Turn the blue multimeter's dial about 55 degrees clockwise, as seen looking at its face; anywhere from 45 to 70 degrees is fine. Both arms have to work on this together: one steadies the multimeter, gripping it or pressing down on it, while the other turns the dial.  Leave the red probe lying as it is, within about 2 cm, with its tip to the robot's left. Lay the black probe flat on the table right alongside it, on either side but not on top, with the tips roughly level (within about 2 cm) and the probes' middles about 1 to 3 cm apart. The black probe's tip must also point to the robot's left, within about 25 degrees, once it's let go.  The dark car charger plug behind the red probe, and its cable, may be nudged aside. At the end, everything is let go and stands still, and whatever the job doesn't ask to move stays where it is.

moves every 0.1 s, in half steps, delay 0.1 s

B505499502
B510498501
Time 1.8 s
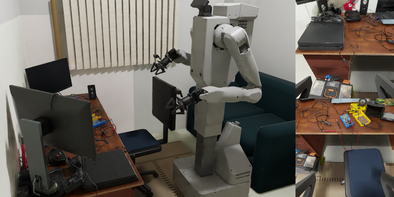C520 R512631746428562469463503593090e614634843 L534660625412535467465499594089e680652686 E500555

B514497500
B518496500
B519495500
B520495500
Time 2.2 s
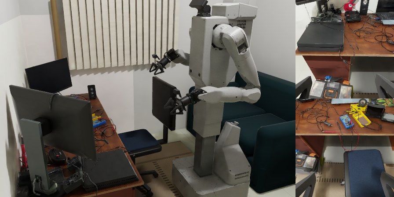C520 R509631746428562469463503593090e611634842 L530660625412535467465499594089e677652685 E500555

B520495500
B520495500
B520495500
B520495500
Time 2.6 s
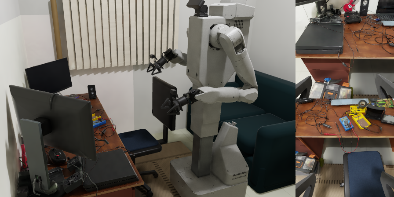C520 R504631745428562469463503593090e606634842 L525660624412535467465499594089e672652684 E500555

B520495500
B520495500
B520495500
B520495500
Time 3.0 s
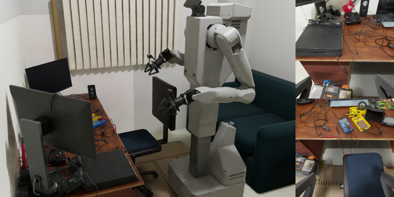C520 R499631744428562469463503593090e601634841 L520660623412535467465499594089e668652683 E500555

B520495500
B519495500
B519495500
B519495500
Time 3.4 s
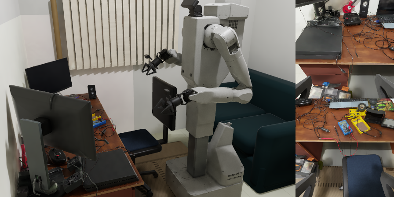C520 R494631743428562469463503593090e596634840 L515660622412535467465499594089e663652683 E500555

B520495500
B520495500
B520495500
B520495500
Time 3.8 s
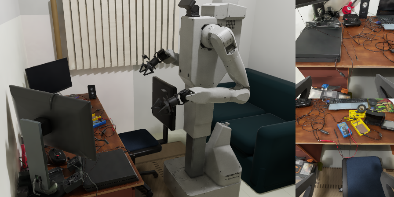C520 R489631743428562469463503593090e591634839 L511660622412535467465499594089e658652682 E500555

B520495500
B520495500
B520495500
B520495500
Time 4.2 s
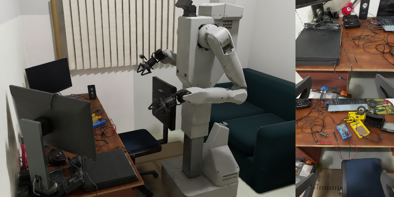C520 R484631742428562469463503593090e586634839 L506660621412535467465499594089e653652681 E500555

B520495500
B520495500
B520495500
B520495500
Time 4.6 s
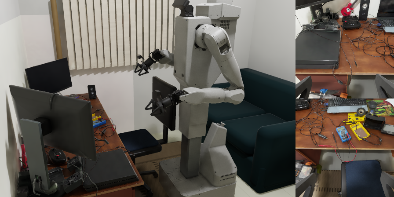C520 R479631741428562469463503593090e581634838 L501660620412535467465499594089e648652680 E500555

B519495500
B515496500
B510497500
B505498500
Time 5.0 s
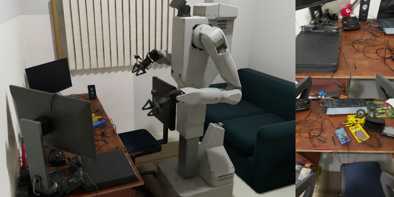C520 R475631740428562469463503593090e577634837 L496660619412535467465499594089e644652680 E500555

hold
hold
hold
R493506495501498498495 L492504510500502500491
R488512493503498497495 L487508519500506500491
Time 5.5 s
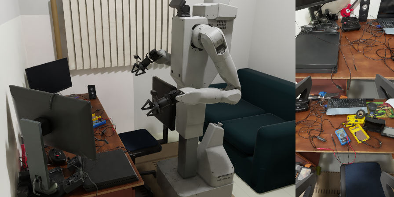C520 R474631740428562469463503593088e574635837 L496660619412536467465499594085e643652679 E500555

R473522486505496491490e437502504 L472518536501512498485
R460530481509496488493e410500507 L460524551499516497491
R460518487508496495500 L465516538498512499495
R457514488508496496494 L465516536498512499491
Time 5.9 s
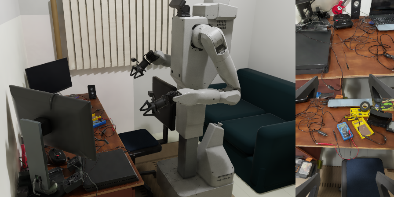C520 R468636737433568470460501592077e564635837 L490664629410537475473499596070e641653677 E500555

R465528480506494489494e421490507 L462520544499514497491
R460538475507494486500e408484506 L455524553499516497494
R458514493508496496500 L467514537500512500500
R455510494508498496494 L469514531498512499491e482508480
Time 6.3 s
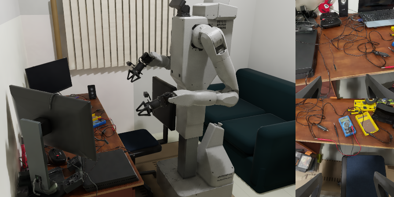C520 R462643734439574471457500590071e552635836 L483669638409538484482499598061e637655675 E500555

R464522482507496492494 L464518540499514497491
R462536471507494486500 L454520553499516497494
R465514485505496493500 L467510537500512500500
R460504494506498496494e440468506 L470508534498510499490
